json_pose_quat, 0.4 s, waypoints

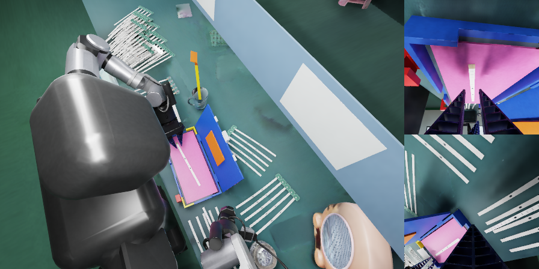R 240 -187 92, 31 29 -91, -67 -61 -42, 0. L 207 187 53, 1 -53 -85, 100 2 0, 24. Camera 142 -192 969, 19 37 -91, 89 -46 0
{"right": {"position": [0.240, -0.187, 0.092], "rotation": [0.199, -0.893, 0.394, -0.087], "gripper": 0.000}, "left": {"position": [0.207, 0.187, 0.053], "rotation": [0.197, 0.672, 0.688, -0.193], "gripper": 0.024}}

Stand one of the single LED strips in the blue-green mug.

{"right": {"rotation": [0.198, -0.893, 0.394, -0.087]}, "left": {"position": [0.208, 0.187, 0.028], "rotation": [0.197, 0.671, 0.688, -0.193], "gripper": 0.023}}
